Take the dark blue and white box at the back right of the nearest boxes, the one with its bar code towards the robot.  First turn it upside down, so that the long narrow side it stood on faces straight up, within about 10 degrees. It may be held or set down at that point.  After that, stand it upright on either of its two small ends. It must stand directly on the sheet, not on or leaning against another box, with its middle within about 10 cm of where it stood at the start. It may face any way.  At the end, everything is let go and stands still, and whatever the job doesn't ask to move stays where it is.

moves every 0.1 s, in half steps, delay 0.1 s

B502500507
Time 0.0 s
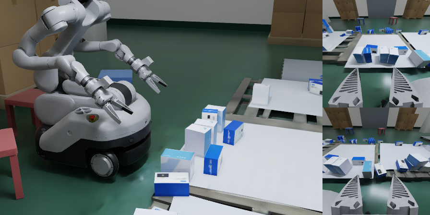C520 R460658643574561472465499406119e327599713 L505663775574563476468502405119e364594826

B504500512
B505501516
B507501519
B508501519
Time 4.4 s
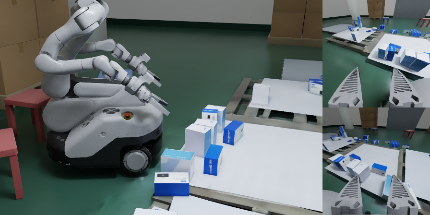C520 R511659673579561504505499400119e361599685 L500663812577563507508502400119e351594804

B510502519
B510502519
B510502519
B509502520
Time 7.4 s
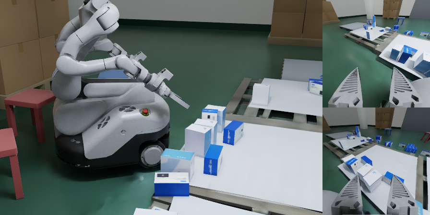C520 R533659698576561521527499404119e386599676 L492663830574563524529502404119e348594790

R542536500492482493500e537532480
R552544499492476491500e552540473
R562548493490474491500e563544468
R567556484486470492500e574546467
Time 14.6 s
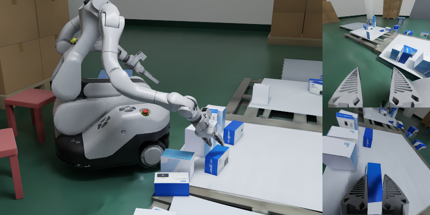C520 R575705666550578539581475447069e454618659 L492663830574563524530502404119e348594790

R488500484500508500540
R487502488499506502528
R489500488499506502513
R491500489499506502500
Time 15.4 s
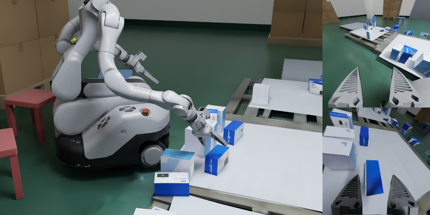C520 R572703661553577534576474440119e448619659 L492663830574563524530502404119e348594790

R493502490499504502500
R493502490
R491502489499504502500
R493500490499506502500
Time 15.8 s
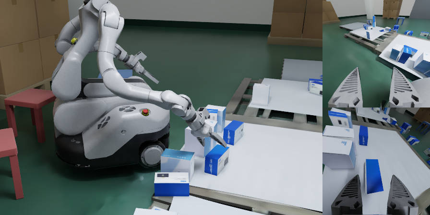C520 R571703660553578533575475439119e446619659 L492663830574563524530502404119e348594790

R493500490498506501500
R491502489
R491502487499504502500
R493502490
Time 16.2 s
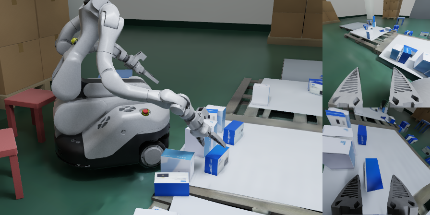C520 R570703658554578531573475437119e445619660 L492663830574563524530502404119e348594790

R495502496
R496502499
R497502497
R497502497
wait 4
R504512501498502499500
R506524502
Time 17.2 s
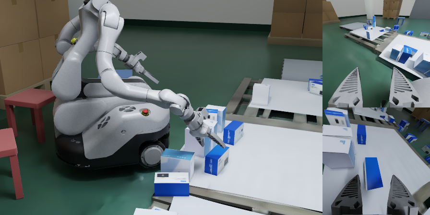C520 R570703657554579530572475436119e444619660 L492663830574563524530502404119e348594790

R510528509
R514524510
R514522510
R516522511
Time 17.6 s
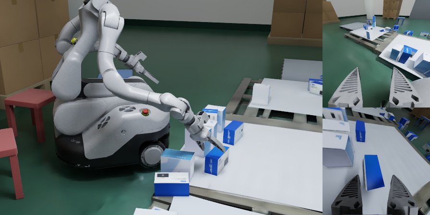C520 R570709657554579529572475435119e447619661 L492663830574563524530502404119e348594790

R518522511
R519522512
R520520510501500496500
R518518509
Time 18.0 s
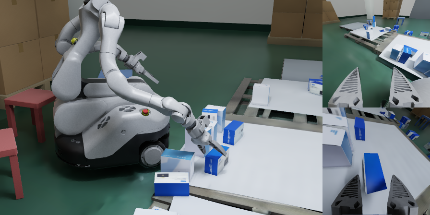C520 R573715658554579529572475435119e450620663 L492663830574563524530502404119e348594790

R516518511
R513510512
R514506510
R514508510
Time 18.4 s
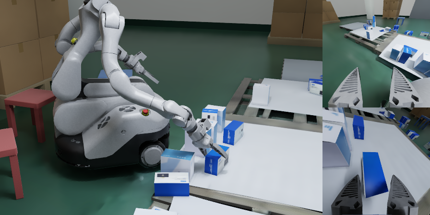C520 R574718659555578529571475434119e454620664 L492663830574563524530502404119e348594790

R516510511
R516508509
R514506508
R512504508
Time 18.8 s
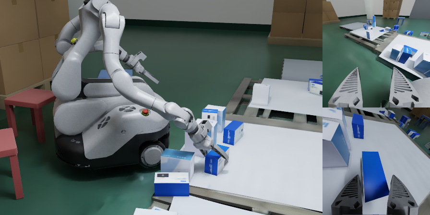C520 R576721660555578529571475434119e456619665 L492663830574563524530502404119e348594790

R512502508
R512502508
R512502508
R508500507499498498460
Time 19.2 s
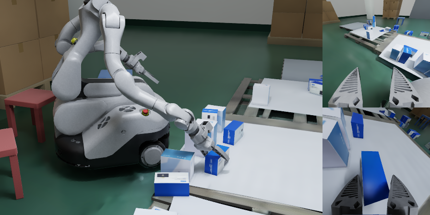C520 R577723660555578529571475434119e458619666 L492663830574563524530502404119e348594790

R507496504499498498460
R507496504500498500479
R507496504500500500492
R505496506501500498492
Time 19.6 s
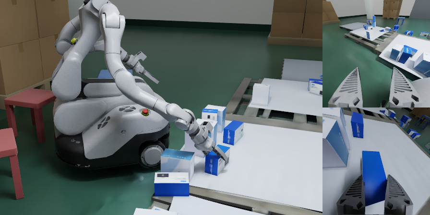C520 R577723661555578529571475435088e459619666 L492663830574563524530502404119e348594790

R505496506501500498492
R503486505
R503476503
R500478500
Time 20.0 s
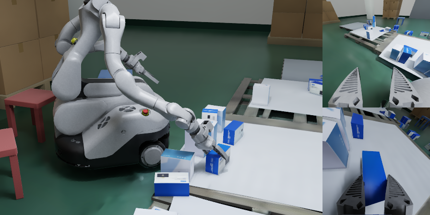C520 R578721661555578529572474435088e458619666 L492663830574563524530502404119e348594790

R499482498
R499490498
R499494498
R499496498500500500460
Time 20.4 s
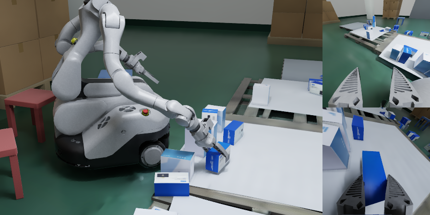C520 R578718661555578529572474435088e457619665 L492663830574563524530502404119e348594790

hold
hold
hold
R502468499493502494490
R504438499485502487490
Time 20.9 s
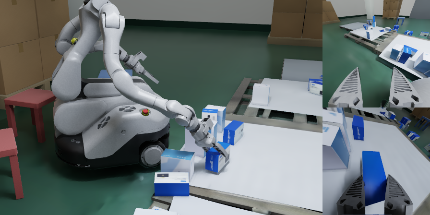C520 R578717661556578529571473436088e455620665 L492663830574563524530502404119e348594790

R502424501476500481490
R499422502471500479490
R500424508469500478490
R501424511469500476490
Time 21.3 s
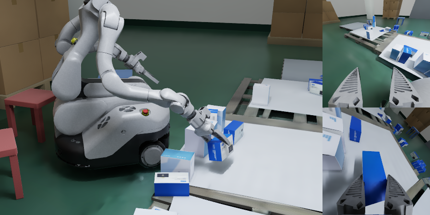C520 R580701661566573515566452442087e441621666 L492663830574563524530502404119e348594790

R502424507469500476490
R504424507471500477490
R506424508471500477490
R506422508469500476490
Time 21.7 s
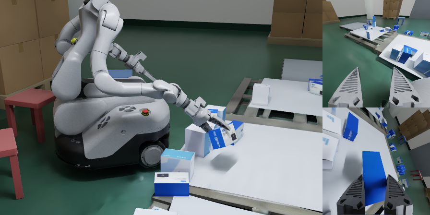C520 R581685663578563500556430456087e430621668 L492663830574563524530502404119e348594790

R506422508469502476490
R507422506469502476490
R507422506471500477490
R508420507469500476490
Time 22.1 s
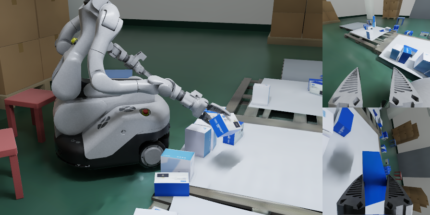C520 R583669665587547487543414473087e423620670 L492663830574563524530502404119e348594790

R508420509469500476490
R508420509470502475490
R507420506470502475490
R506424508469500476490
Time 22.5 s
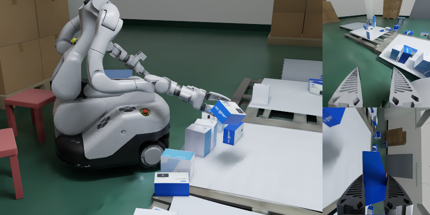C520 R584653667594528479527404494087e421619672 L492663830574563524530502404119e348594790

R508420509469500476490
R507420510470500475490
R507418510468500474490
R505420510467502476490
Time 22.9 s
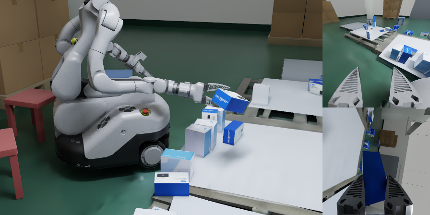C520 R585638669597507475511402515087e421620673 L492663830574563524530502404119e348594790

R505418512468502474490
R504418514468500474490
R502420513470500475490
R502420515470500475490
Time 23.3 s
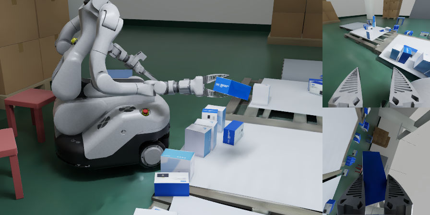C520 R586623671596485476495407537086e424620674 L492663830574563524530502404119e348594790

R499420516468500474490
R499420516468500474490
R497422516468500474490
R497420518468500474490
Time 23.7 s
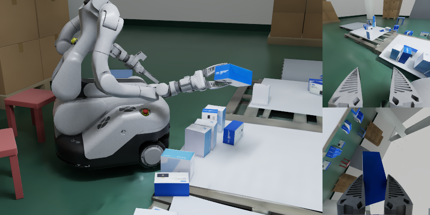C520 R586608674592464481480419556086e428621673 L492663830574563524530502404119e348594790

R496420515468500474490
R494420513468500474490
R492422514468500474490
R491422516466500473490
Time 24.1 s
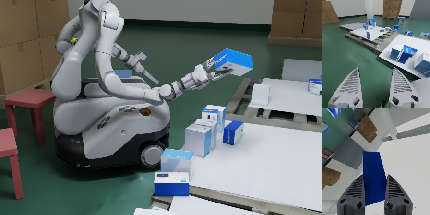C520 R584594678584447492468438572086e434622671 L492663830574563524530502404119e348594790

R489424516466500473490
R487426515468502474490
R487426517468502474490
R485426516468500474490
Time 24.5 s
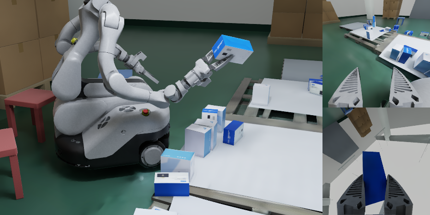C520 R582580681574433506459462583086e441621668 L492663830574563524530502404119e348594790

R483428516468500474490
R482430518468500474490
R482432518468500474490e536494490
R480432517468500474490e536494492
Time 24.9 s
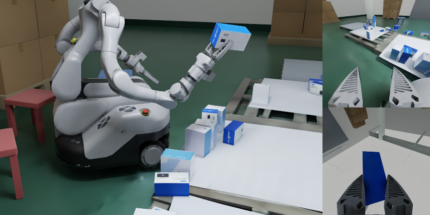C520 R579567684561424522455489588086e448620663 L492663830574563524530502404119e348594790

R480440519469500476490
R479440521467500476490
R482446513473500478490
R484456512478500481490
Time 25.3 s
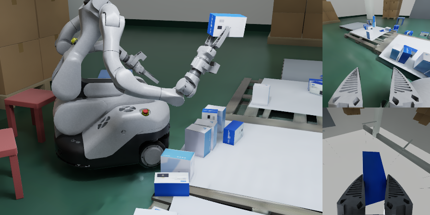C520 R575555688548422539455516588086e455618659 L492663830574563524530502404119e348594790

R490476505488502490490e513498504
R496488501495502494490e505504512
hold
hold
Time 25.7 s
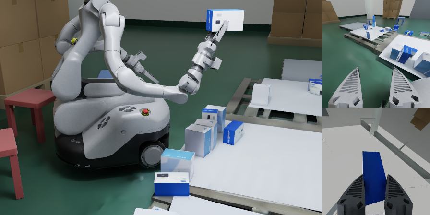C520 R574551688544422545457526586086e458617658 L492663830574563524530502404119e348594790

hold
hold
R505504497503500503490e498500501
R524516488507502510490e491502502
R551540475514504523490e486504504
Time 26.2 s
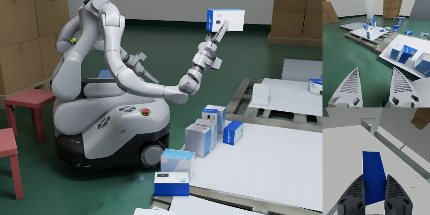C520 R575552688545422544457524587086e457617659 L492663830574563524530502404119e348594790

R576570468521506535490e477506506
R592602462524508547490e472508509
R600638458525512555490e466508509
R598678458526514562490e464508510
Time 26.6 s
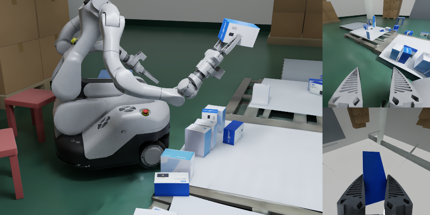C520 R592568680567432529459498591085e454618660 L492663830574563524530502404119e348594790

R585716465522516567490e463508512
R565748465519522570490e461508513
R534772470516524573490e458508515
R498782477510522574490e458506515
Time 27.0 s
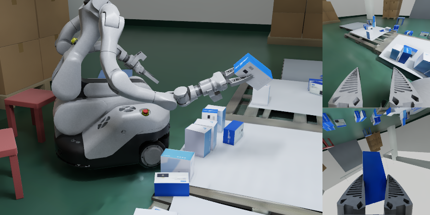C520 R609614671595470507482467593085e446620663 L492663830574563524530502404119e348594790

R462780481504522572490e458504515
R429770486499522568490e459502513
R403742488494518563490e461502512
R391708487491516558490e464500510
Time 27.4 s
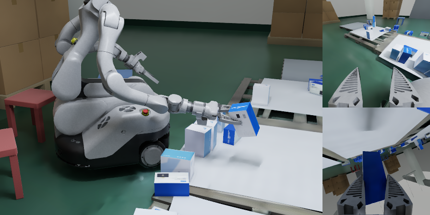C520 R600671666597520490517464592085e438621666 L492663831574563524530502404119e348594790

R389672488490514549490e468500509
R400630492491508539490e472500509
R422590490492506529490e479498506
R450550494495504517490e487498502
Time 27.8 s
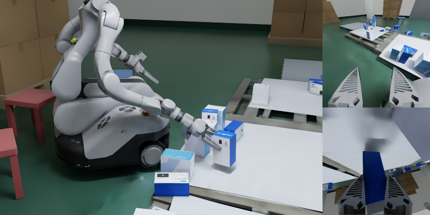C520 R580704663584550479536478591085e433621668 L492663831574563524530502404119e348594790

R481516501498500506490e494500500
R495502503
hold
hold
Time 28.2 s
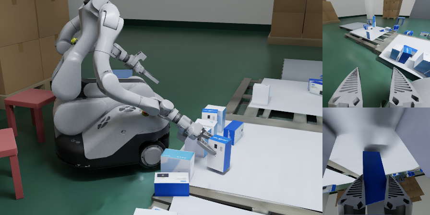C520 R575708663581554478537481591084e432621668 L492663831574563524530502404119e348594790

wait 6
R500502500
R500506500
R501510498
R502506499
R504504501
R503506503
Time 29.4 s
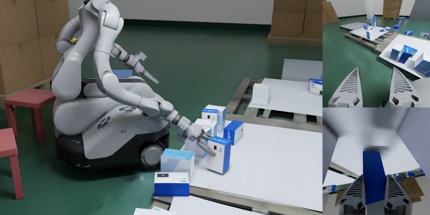C520 R575710662581554478537482591084e432621669 L492663831574563524530502404119e348594790

R505508504
R505506504
R505504504
R503506505
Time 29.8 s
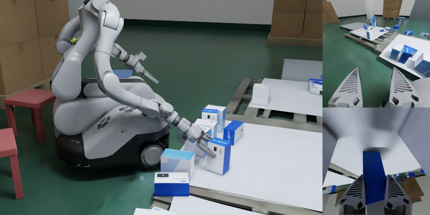C520 R575712662581554477537482591084e432621670 L492663831574563524530502404119e348594790

R503508505
R503506505
R505504504
R500500500
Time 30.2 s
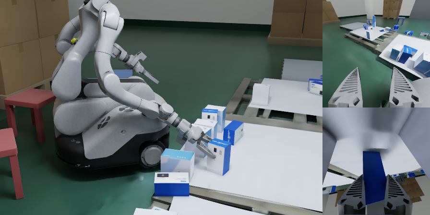C520 R575713662581554477537482591084e433622670 L492663831574563524530502404119e348594790

R500500500
hold
hold
R500502500500500500537
R500502500500500500537
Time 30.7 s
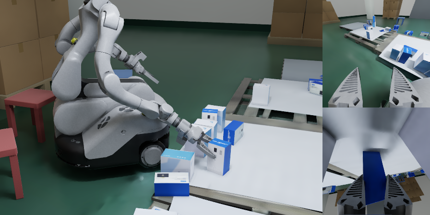C520 R575713662581554478537481591087e433622670 L492663831574563524530502404119e348594790

R500500500500500500531
R500500500500500500507
hold
hold
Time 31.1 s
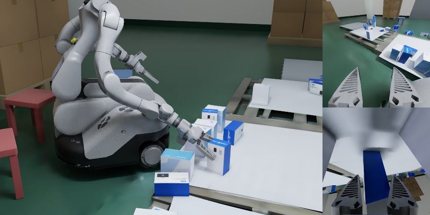C520 R575713662582553478537482591119e433621670 L492663831574563524530502404119e348594790

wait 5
R493488502
R484474506
R466450511
R452432509
R441416510
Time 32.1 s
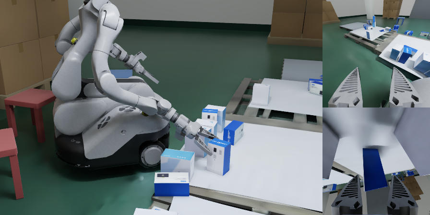C520 R572705664582553477537481591119e427620667 L492663831574563524530502404119e348594790

R434408512
R438402513
R440402514
R455422510
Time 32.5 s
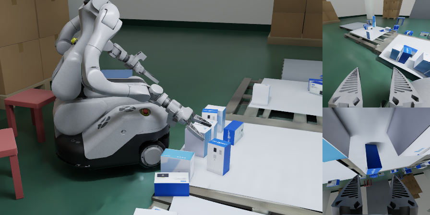C520 R561685667582553477538481591119e414614658 L492663831574563524530502404119e348594790

R469442506
R483470501
R492492500
R497500497
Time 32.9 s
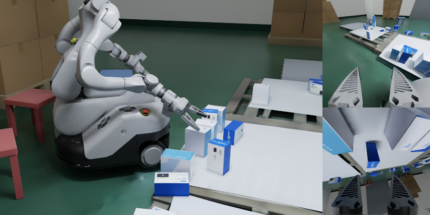C520 R556675668582553478537481591119e409610655 L492663831574563524530502404119e348594790

hold
hold
hold
hold
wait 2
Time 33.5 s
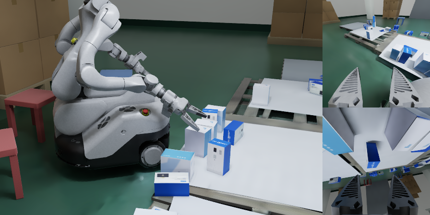C520 R555675668582553478537481591119e409610654 L492663831574563524530502404119e348594790

hold
hold
hold
hold
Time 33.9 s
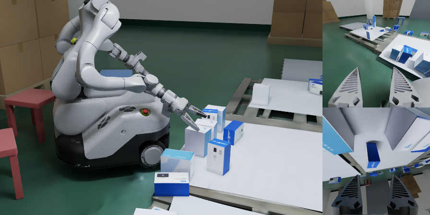C520 R555675668582553478537481591119e409610654 L492663831574563524530502404119e348594790

hold
hold
hold
hold
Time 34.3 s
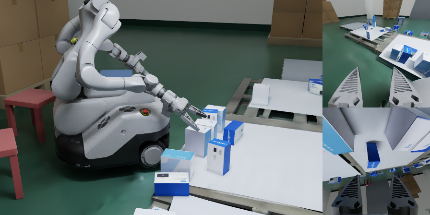C520 R555675668582553478537481591119e409610654 L492663831574563524530502404119e348594790

hold
hold
hold
hold
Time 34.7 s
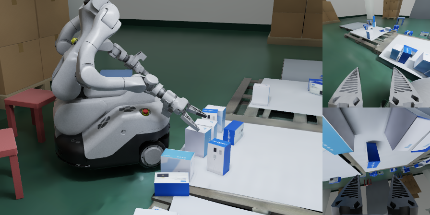C520 R555675668582553478537481591119e409610654 L492663831574563524530502404119e348594790

done
